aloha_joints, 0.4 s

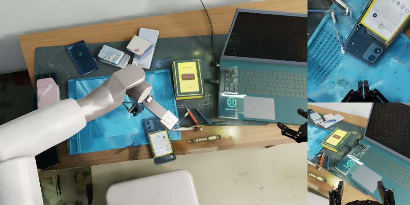R joints -55 29 79 -126 32 41 66, 255 -456 207, 76 28 -59, 33 -94 -1, 70. L joints -97 3 118 -73 -22 11 -65, 428 -33 33, 0 -1 -100, -63 78 0, 2. Camera 153 -23 969, 30 -6 -95, -21 -98 0
[-1.701, 0.050, 2.063, -1.268, -0.376, 0.195, -1.138, 0.03, -0.955, 0.508, 1.385, -2.197, 0.560, 0.722, 1.156, 1.00]

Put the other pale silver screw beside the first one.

[-1.784, 0.333, 2.141, -1.462, -0.289, 0.027, -1.104, 0.00, -0.955, 0.508, 1.385, -2.197, 0.560, 0.722, 1.156, 1.00]
